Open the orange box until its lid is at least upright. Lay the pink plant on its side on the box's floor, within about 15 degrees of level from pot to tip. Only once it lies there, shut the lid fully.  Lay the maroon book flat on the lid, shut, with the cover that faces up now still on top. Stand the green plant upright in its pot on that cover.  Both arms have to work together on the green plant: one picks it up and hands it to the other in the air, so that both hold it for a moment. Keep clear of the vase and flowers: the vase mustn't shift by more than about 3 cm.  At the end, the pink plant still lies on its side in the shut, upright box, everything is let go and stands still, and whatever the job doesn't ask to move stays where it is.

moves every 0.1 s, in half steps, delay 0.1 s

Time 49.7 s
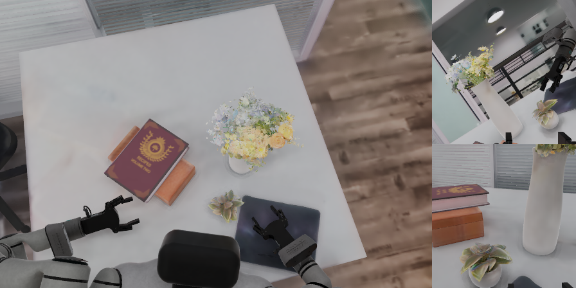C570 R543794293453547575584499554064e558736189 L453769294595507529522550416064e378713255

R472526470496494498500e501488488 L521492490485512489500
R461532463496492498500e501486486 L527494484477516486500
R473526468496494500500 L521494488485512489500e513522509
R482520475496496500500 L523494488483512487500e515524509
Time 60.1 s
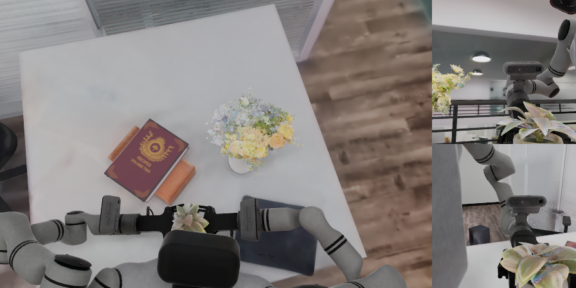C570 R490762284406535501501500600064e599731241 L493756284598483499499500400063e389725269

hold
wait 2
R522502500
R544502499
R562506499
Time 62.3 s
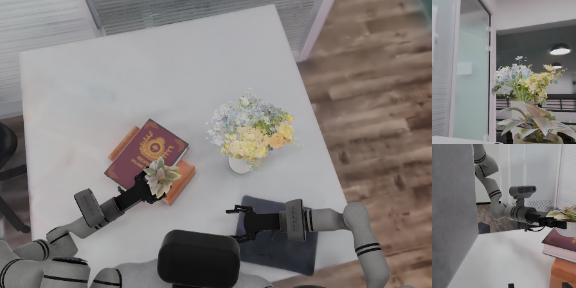C570 R517764284406535501501500600064e604725232 L472758318583487553554500416063e384724252

L459508535498474500490
L449508544500468500490
L458508533498474498490
L462510531498476498490
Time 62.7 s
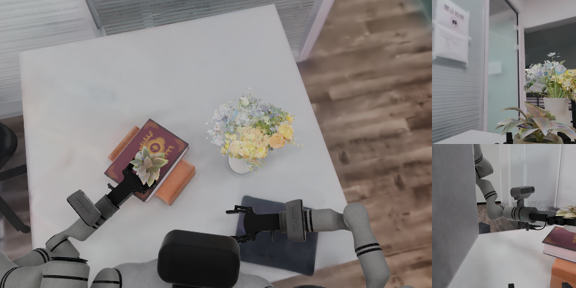C570 R517764284406535501501500600064e604725232 L462760326572488569569500428063e385726246

L458512533500474500490
L458514531500476500490
L477508516498488500490
L492516507
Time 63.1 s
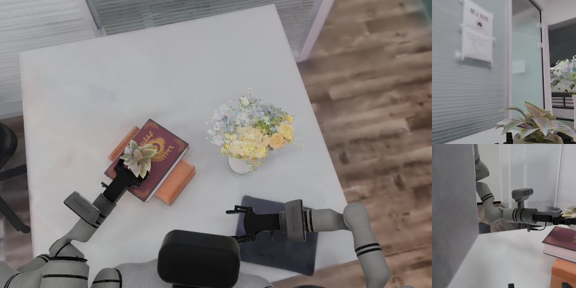C570 R517764284406535501501500600064e604725232 L455762332559488580580500440063e387730242

L496524504500498500490
L498524502e520522498
L502514500502498498490
L498512502
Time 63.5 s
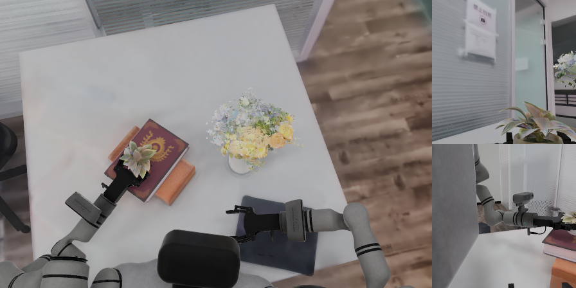C570 R517764284406535501501500600064e604725232 L454767333559489580581500441063e389732242

L498510502
L500508502
L502508500
L502510498
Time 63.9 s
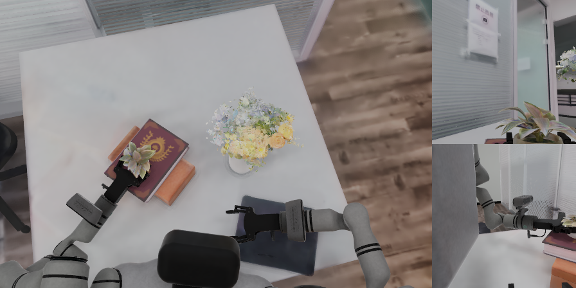C570 R517764284406535501501500600064e604725232 L453770333558489581581500442063e391734242

L502506498
hold
hold
hold
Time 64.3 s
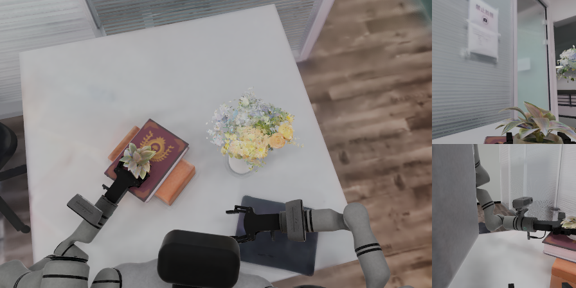C570 R517764284406535501501500600064e604725232 L453770333558488581581500442063e392735243

hold
L502502500500500500514
hold
hold
hold
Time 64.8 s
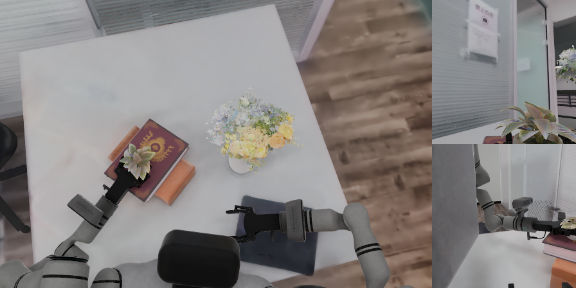C570 R517764284406535501501500600064e604725232 L453771333558488581581500442064e392735243

hold
hold
L498506496494500502500
L495514492490500507500
L485514483492498507500
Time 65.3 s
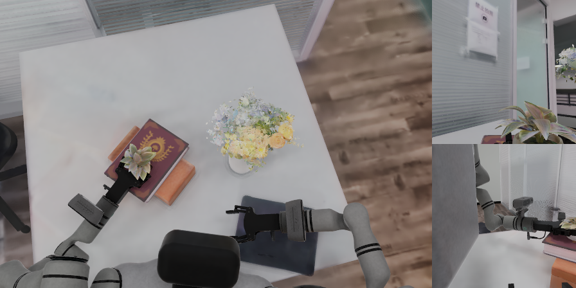C570 R517764284406535501501500600064e604725232 L454771333558490581581500441064e392735242

L478510476
L471506464
L464502455
L458502447
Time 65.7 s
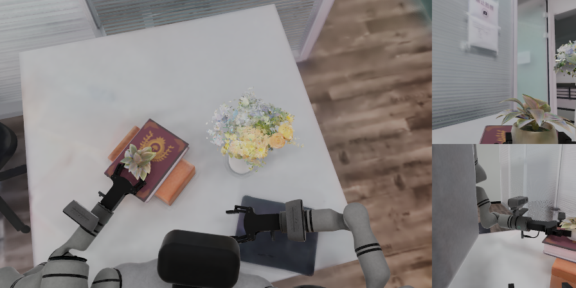C570 R517764284406535501501500600064e604725232 L449773326558493581581500442064e389732238

L455502441
L462500447
L466498454
L471496462
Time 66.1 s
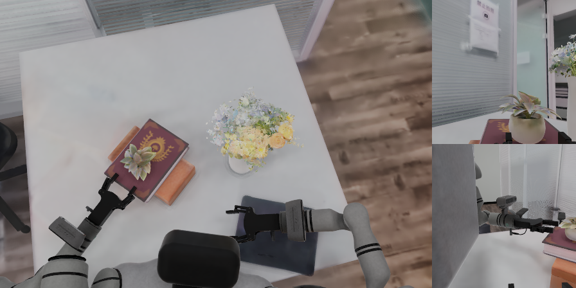C570 R517764284406535501501500600064e604725232 L442773316558493581582500442064e388729233

L475496468
L480496473
L482498477
L489498485
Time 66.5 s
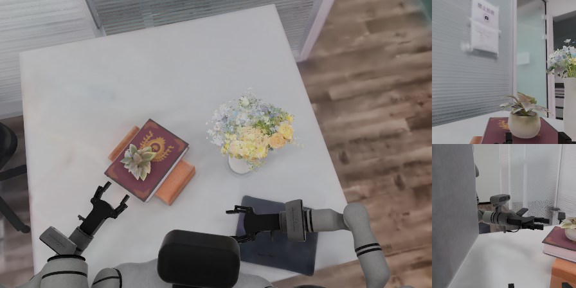C570 R517764284406535501501500600064e604725232 L437772310558493581582500442064e387727230

L491496489
L491494489
L491492489
L491492489
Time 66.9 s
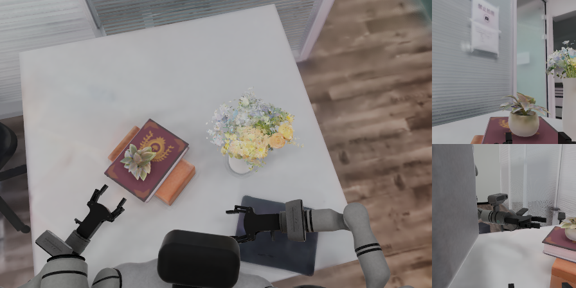C570 R517764284406535501501500600064e604725232 L436771308558493581582500442064e387726229

L491492489
L493494490
L498496494
L498498496
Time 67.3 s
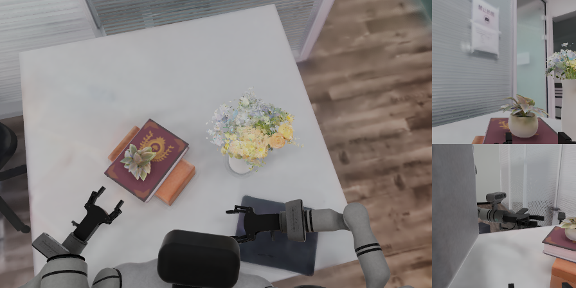C570 R517764284406535501501500600064e604725232 L435770307558493581582500442064e386724228

hold
hold
hold
hold
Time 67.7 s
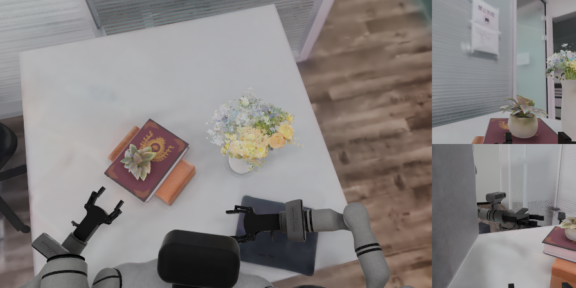C570 R517764284406535501501500600064e604725232 L435770306558493581582500442064e386724228

hold
hold
hold
hold
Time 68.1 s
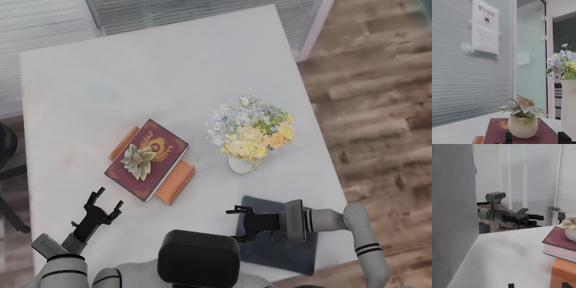C570 R517764284406535501501500600064e604725232 L434770306558493581582500442064e386724228

hold
hold
hold
hold
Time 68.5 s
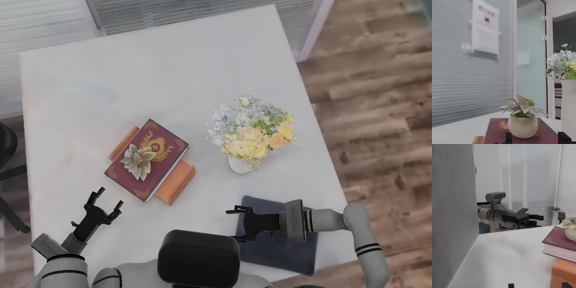C570 R517764284406535501501500600064e604725232 L434770306558493581582500442064e386724228

done
